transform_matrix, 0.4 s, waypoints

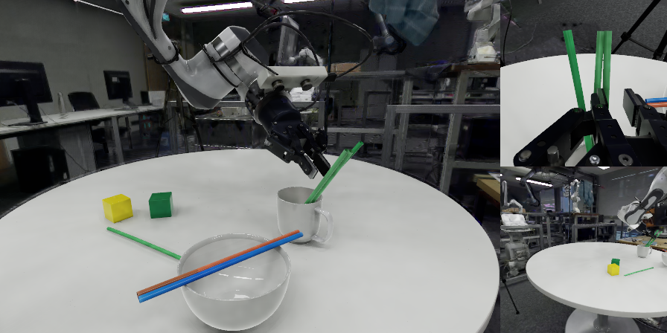R 553 -341 169, -48 -68 -55, -81 58 0, 24. Camera 76 -451 317, 86 43 -28, 44 -90 -2
matrix: -0.322 -0.813 -0.485 0.553 -0.446 0.582 -0.680 -0.341 0.835 -0.003 -0.550 0.169; gripper: 0.024

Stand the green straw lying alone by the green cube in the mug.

matrix: -0.337 -0.851 -0.403 0.547 -0.601 0.524 -0.604 -0.312 0.725 0.039 -0.687 0.180; gripper: 0.034
